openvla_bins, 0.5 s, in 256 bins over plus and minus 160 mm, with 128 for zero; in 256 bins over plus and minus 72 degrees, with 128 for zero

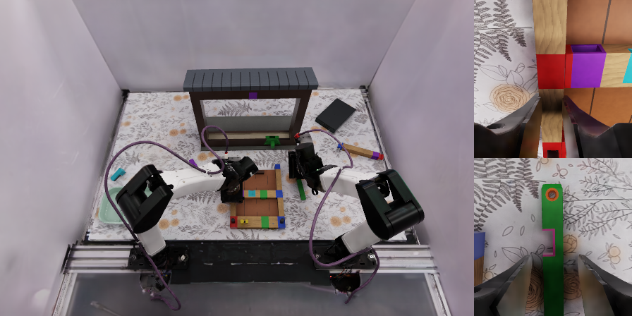R 233 42 1052, -5 -23 97, 100 -9 3, 44. L -14 154 983, 6 27 96, 100 -2 -5, 20. Camera 949, -2 -51 -86

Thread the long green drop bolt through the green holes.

128 128 128 128 128 128 109 128 128 128 128 128 128 0
